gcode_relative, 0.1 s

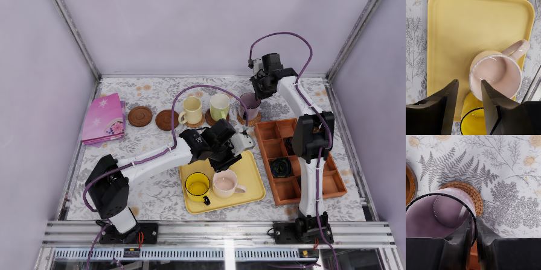R 537 -188 108, 51 20 -84, 41 -91 3, 6. L 212 -32 141, 18 -54 -82, -95 -32 0, 31. Camera -177 38 976, 52 1 -86, 0 -100 -1

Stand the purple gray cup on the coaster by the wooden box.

T1 G91 G1 X-0.3 Y-0.5 Z-1.3 A0.0 B0.0 C0.0 S0.0
T2 G91 G1 X0.0 Y0.0 Z0.0 A0.0 B0.0 C0.0 S32.1
